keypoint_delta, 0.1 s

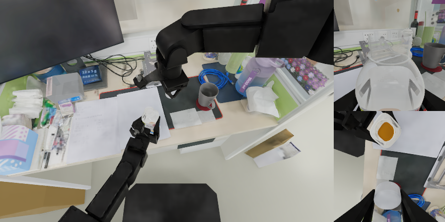R 11 390 304, 1 100 1, -39 -1 92, 38. L -61 523 277, 31 0 95, 95 0 -31, 55. Base. Camera 629, 0 86 50, 100 0 0

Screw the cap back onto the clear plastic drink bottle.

R484499489488499533514500461 L500500500462499513538500488 B500500500
